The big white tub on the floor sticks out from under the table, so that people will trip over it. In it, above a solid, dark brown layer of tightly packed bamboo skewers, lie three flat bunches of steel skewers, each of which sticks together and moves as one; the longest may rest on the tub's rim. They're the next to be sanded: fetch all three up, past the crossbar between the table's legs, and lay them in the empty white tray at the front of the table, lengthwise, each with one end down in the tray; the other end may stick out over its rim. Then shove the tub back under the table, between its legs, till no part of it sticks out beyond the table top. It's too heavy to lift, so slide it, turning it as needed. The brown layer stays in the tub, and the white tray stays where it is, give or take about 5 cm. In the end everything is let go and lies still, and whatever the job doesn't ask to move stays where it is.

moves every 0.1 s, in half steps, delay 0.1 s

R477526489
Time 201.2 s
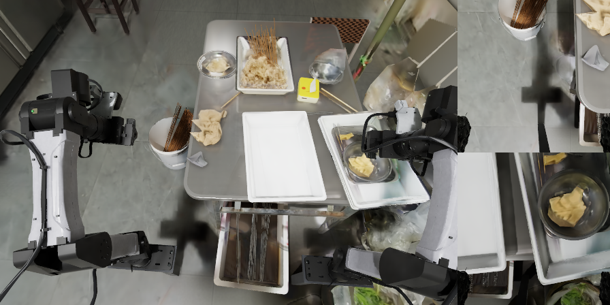C559 R603638336504590544600500491094 L424636347505589545600498492094

R452552476499500498500
R423582461
R411584454506502494500
R413588456510508492474
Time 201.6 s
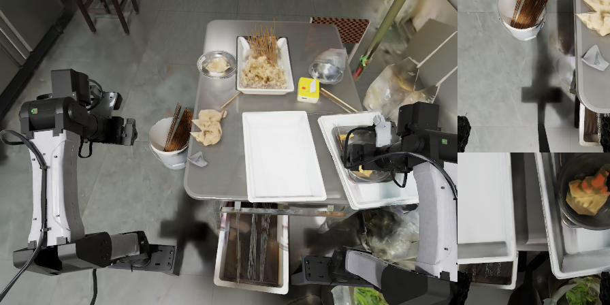C559 R593651330501592538600500497094 L424636347505589545600498492094

R419594460513512494474
R425600464513516494487
R425602466513520495500
R426600468516520497500
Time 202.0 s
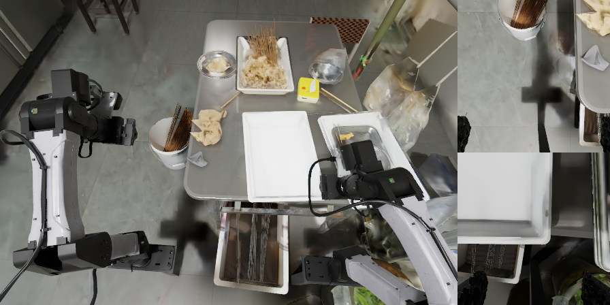C559 R577668320502593537600497503069 L424636347505589545600498492094

R426600468519522500500
R426600468520524502500
R424602469520524504500
R421606472520524504500
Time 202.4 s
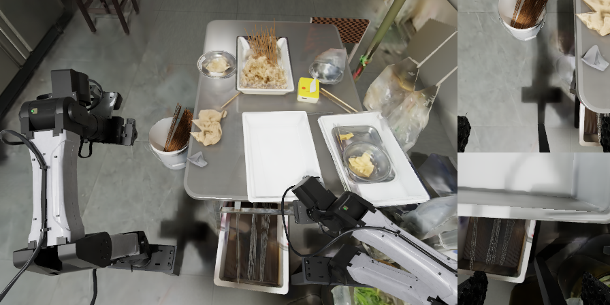C559 R563688310505593537599492507069 L424636347505589545600498492094

R418610471521524506500
R414610472522522509500
R411612473522522514500
R408618478520520516500
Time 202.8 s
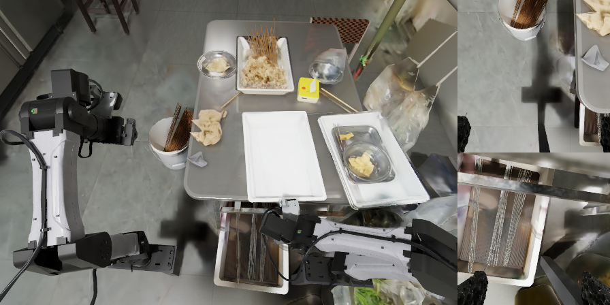C559 R549712300510592539599487505069 L424636347505589545600498492094

R409622482518516517500
R409628493515514520500
R403630499513512521500
R393632509512510523500
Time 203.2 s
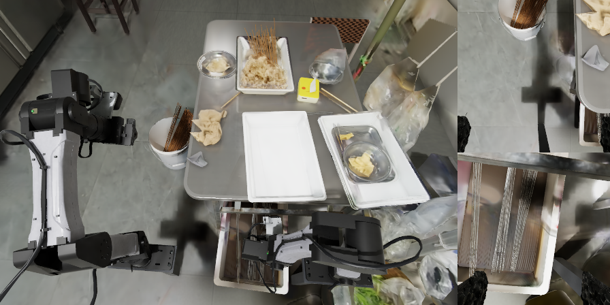C559 R541732295514590541599484502069 L424636347505589545600498492094

R393636513510506524500
R406640515507504521500
R419642515503502516500
R428646518502502512500
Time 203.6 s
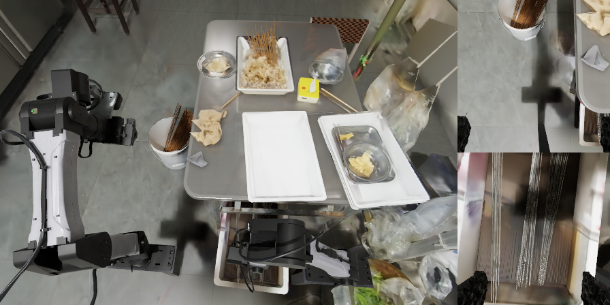C559 R526760296508590542600492499069 L424636347505589545600498492094

R438650521499502511500
R453644524498500507500
R472638529
R487616530
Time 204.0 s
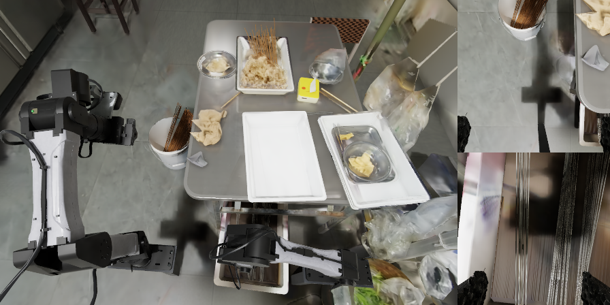C559 R515782298502591542600498498069 L424636347505589545600498492094

R494598527499498498500
R506576523
R512564521498496494500
R515550518497498492500
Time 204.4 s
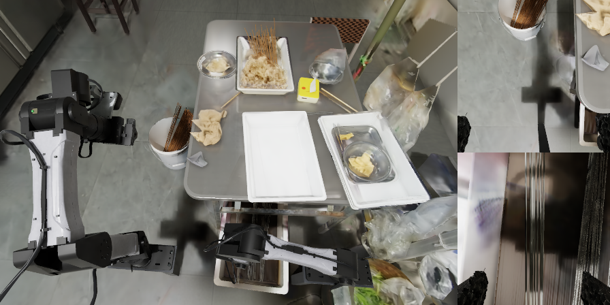C559 R511800303500591542600502497069 L424636347505589545600498492094

R518544515497498492500
R518530509497498492500
R520520502497498492500
R523514499499498490500
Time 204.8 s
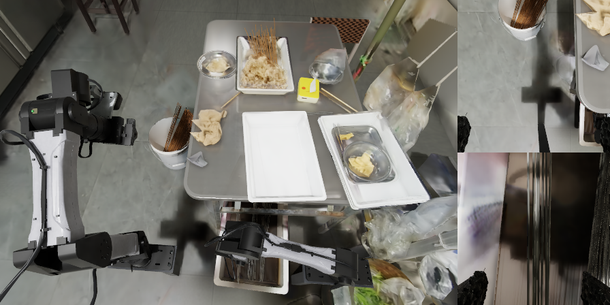C559 R511805305499591542600502498069 L424636347505589545600498492094

R520512497499498492500
R521512499499498492500
R523512499499498490500
R523510499499500492500
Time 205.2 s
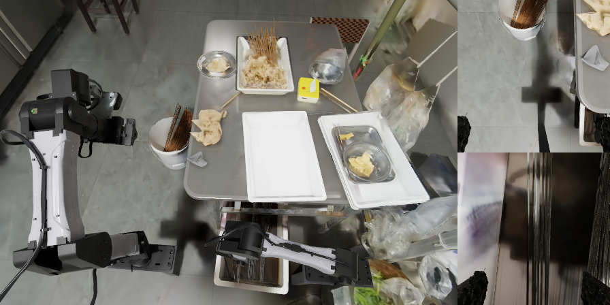C559 R511806305499591541600502498069 L424636347505589545600498492094

R516506499498500494500
R513502500
R511500501
R510500499
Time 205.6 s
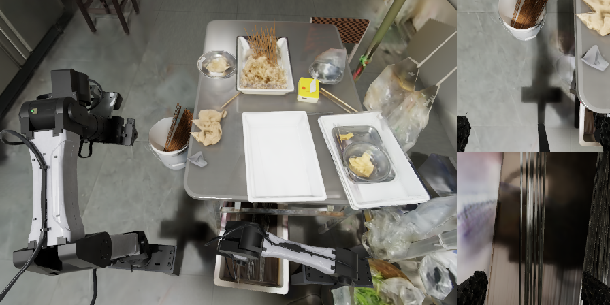C559 R512807306500591541600500499069 L424636347505589545600498492094

R508500497
R505500496
R503500497
R503500497
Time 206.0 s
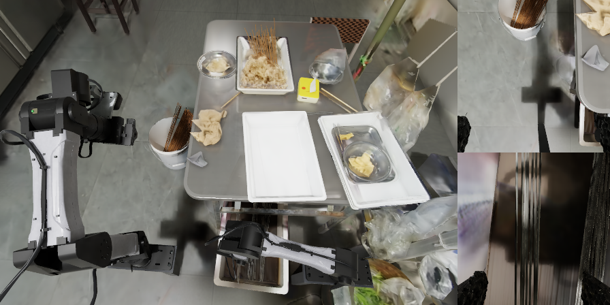C559 R513807306501591541600499499069 L424636347505589545600498492094

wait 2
R498514505
R494528513500502500500
R491536518
R492534520
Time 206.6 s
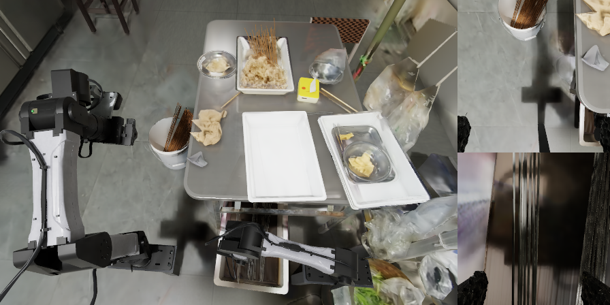C559 R513809306502591541600499498069 L424636347505589545600498492094

R493526517
R493524515
R491514511
R492508507
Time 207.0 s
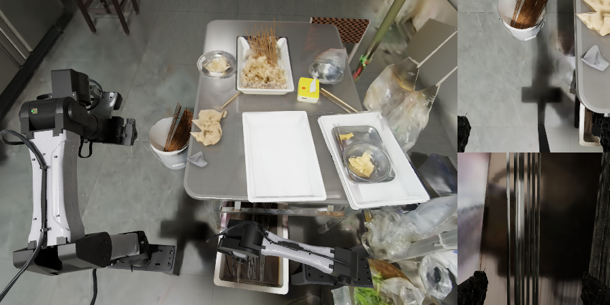C559 R513814308503591541600498497069 L424636347505589545600498492094

R491502505500500500460
R489502504501500502460
R491502503501500502460
R493502504501500502471
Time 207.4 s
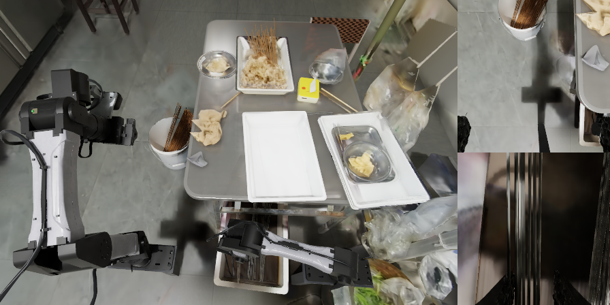C559 R513814309503591541600498498024 L424636347505589545600498492094

R495502504501500502483
R494502502501500502484
R494502502501500502484
R494502502501500502484
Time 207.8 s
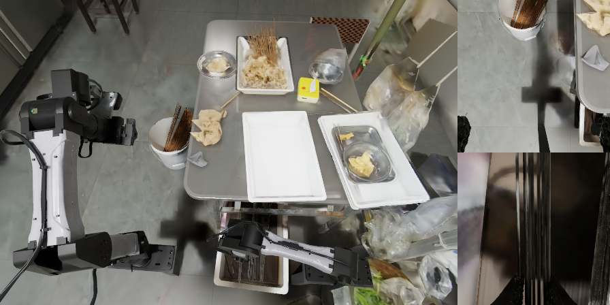C559 R513814309503591541600498498018 L424636347505589545600498492094

R495490498
R496480493
R495466487
R494452481
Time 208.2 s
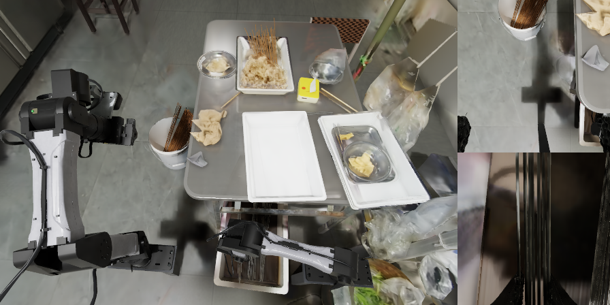C559 R513814309503591541600498498018 L424636347505589545600498492094

R485438480
R460428482503500509490
R442436490505500513490
R441446499505502513490
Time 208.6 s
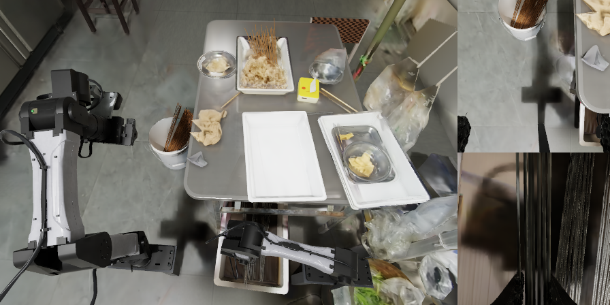C559 R519811305508592539600492498017 L424636347505589545600498492094

R452460502504502511490
R465466501505502509490
R466468501504502507490
R466468501504502507490
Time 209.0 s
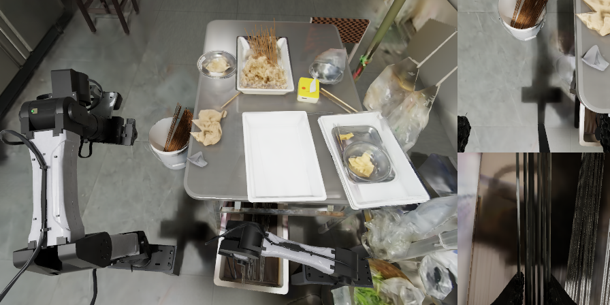C559 R516809305505592539600495498017 L424636347505589545600498492094

R469470502504502507490
R476476504504500505490
R491488503
R505498502
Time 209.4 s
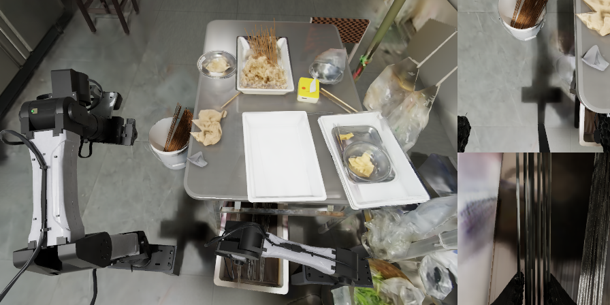C559 R511805305502592540600499498017 L424636347505589545600498492094

R511502501
R509502501
R507502502
R505502502
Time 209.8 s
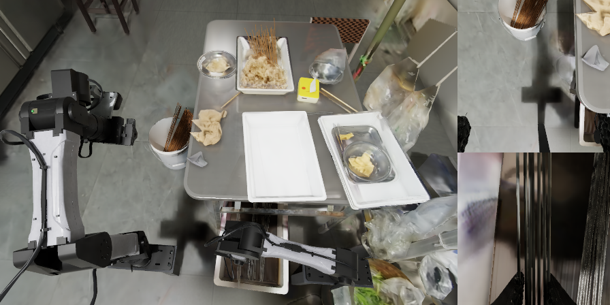C559 R512805305502592540600499498017 L424636347505589545600498492094

R505502502
R505502502
R503502501
hold
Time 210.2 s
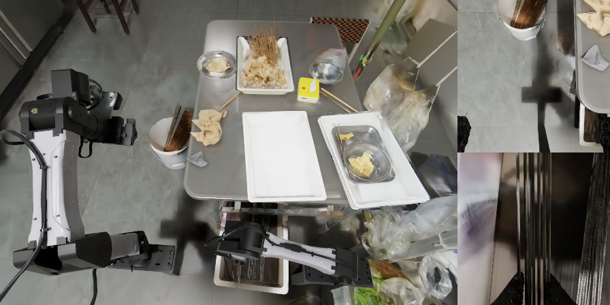C559 R512805305502591541600498498017 L424636347505589545600498492094

R504502501
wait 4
R500492470
R499480441499496498490
R495462398499492498490
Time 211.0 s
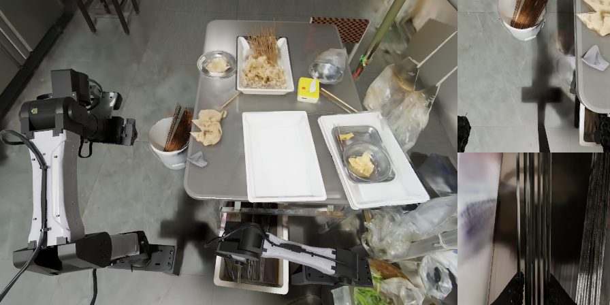C559 R512804303503591541600498499017 L424636347505589545600498492094

R483444375500492500490
R472426362501494504490
R469420359502498506490
R478410360502500506490
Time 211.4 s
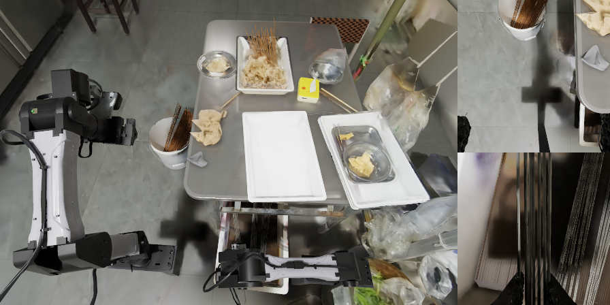C559 R513799285502591541599493509017 L424636347505589545600498492094

R492406363504502501490
R505386384510504499490
R516370404515504495490
R519344443524504496490
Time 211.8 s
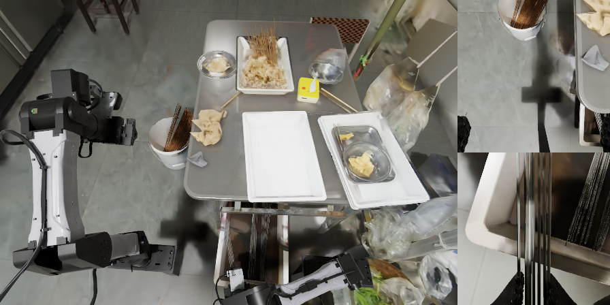C559 R508783258494590542598498518017 L424636347505589545600498492094

R518326473530506496490
R524316509536506494490
R529314530538504493490
R535316560537504492490
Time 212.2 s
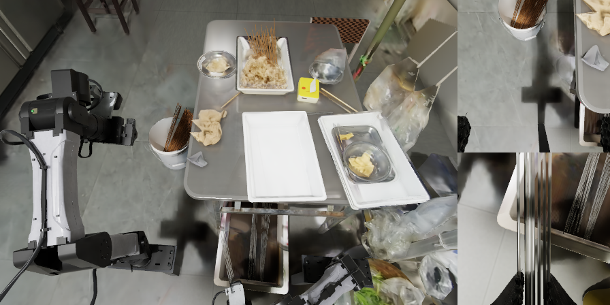C559 R506758249491585551598499519017 L424636347505589545600498492094

R537320576537504490490
R535332602530504490490
R531344623524506490490
R534360649517508488490
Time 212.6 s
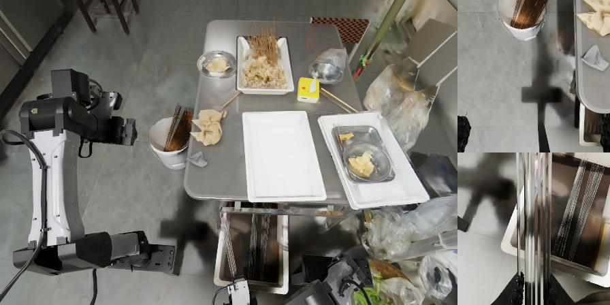C559 R507735254490579561598498520017 L424636347505589545600498492094

R529372655513506487490
R529384653508502487490
R526392650504500486490
R528402651502498487490
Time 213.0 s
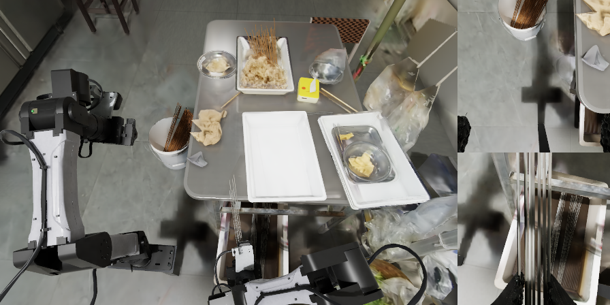C559 R511712281496576564599497510017 L424636347505589545600498492094

R528408651500498487490
R532416650498496488490
R526422650497494491490
R519426648494492496490
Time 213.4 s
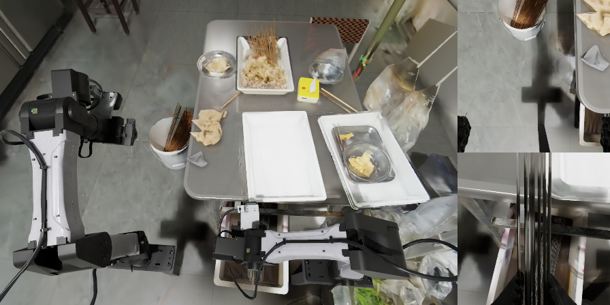C559 R517699306503577564600492504017 L424636347505589545600498492094

R504426649491490503490
R495426654491490511490
R490426658493488517490
R492434661496488518490
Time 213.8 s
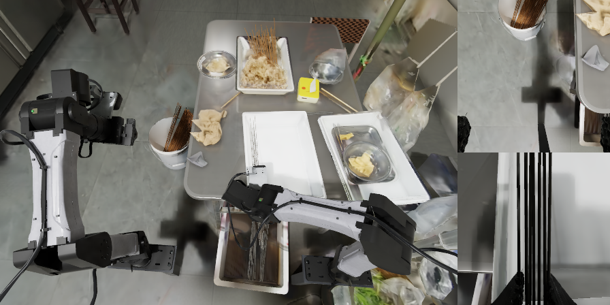C559 R525690331511579560599486500017 L424636347505589545600498492094

R491444666495486516490
R492464670495486516490
R495480673495486516490
R497506666496486518490
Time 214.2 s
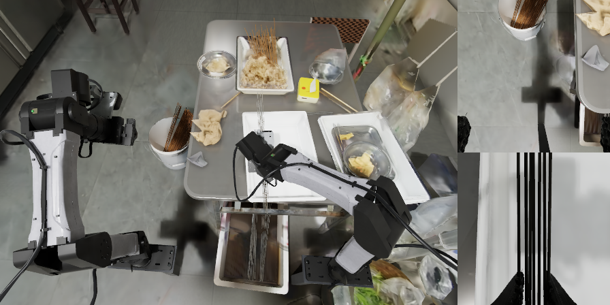C559 R531684356510582557599489498017 L424636347505589545600498492094

R494526663499484522490
R484552628503484520490
R477566599505484521490
R464560569509486520490
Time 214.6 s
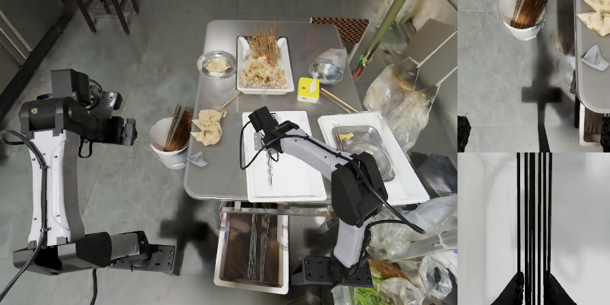C559 R537693376510585551599490498017 L424636347505589545600498492094

R460550556513488521490
R464540544513490521490
R470538536511492520490
R471528533510494518490
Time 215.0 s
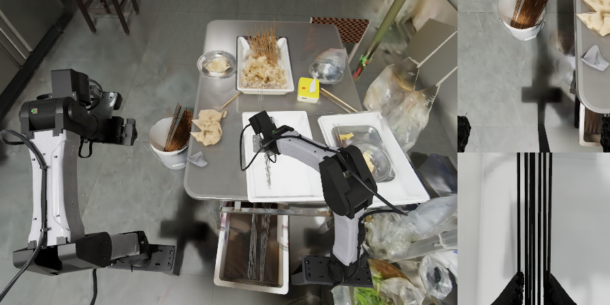C559 R536702380507586551600491502017 L424636347505589545600498492094

R471522533510494518490
R474518530510494518490
R474516528510496516490
R476510527510496516528
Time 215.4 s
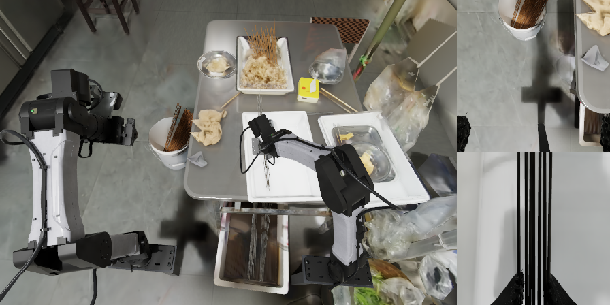C559 R535706381506585552600492502017 L424636347505589545600498492094

R477508527507496515528
R481506524507496515521
R481508519505496513500
R481510517505496513500
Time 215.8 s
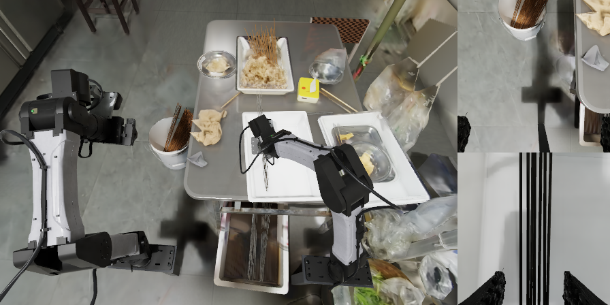C559 R534706382505584554600493502044 L424636347505589545600498492094

R482510517502496512500
R484508514501496510500
R489506510501496508500
R492498509502498506500
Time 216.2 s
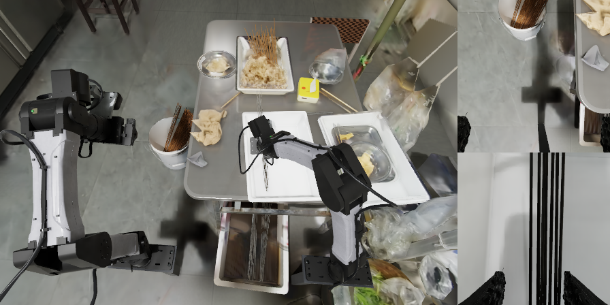C559 R533708383501584554600496503044 L424636347505589545600498492094

R496494508
R499496504
R501496502
hold
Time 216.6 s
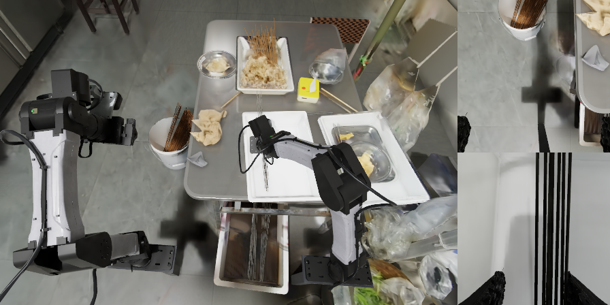C559 R532708384499583555600499504044 L424636347505589545600498492094

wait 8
R501460502500500500517
R501424502500500500517
R497378486500500500508
R495342468
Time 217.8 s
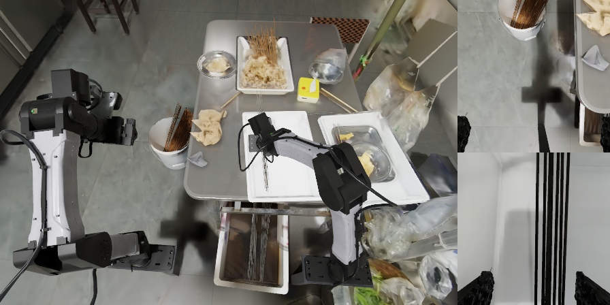C559 R532705384499584554600498504060 L424636347505589545600498492094

R490348415500502500508
R484368372499506498508
R474424331496508495505
R477476309490510491500
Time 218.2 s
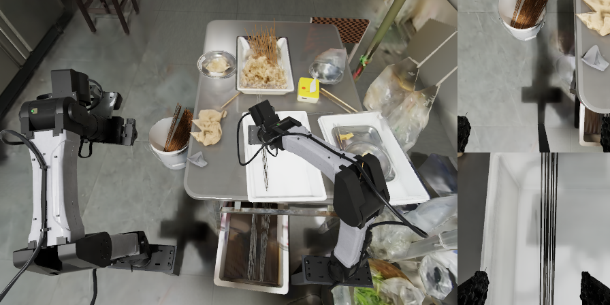C559 R529682376497582557600500505068 L424636347505589545600498492094

R492516308488514489500
R502522320492518490500
R507522327497520492500
R507522333502520495500
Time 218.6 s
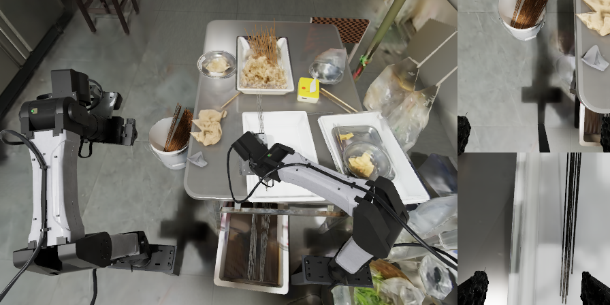C559 R522684346500586551600497506068 L424636347505589545600498492094

R508534339503520497500
R515546345503522497500
R521570362505522496500
R526590379505522496500
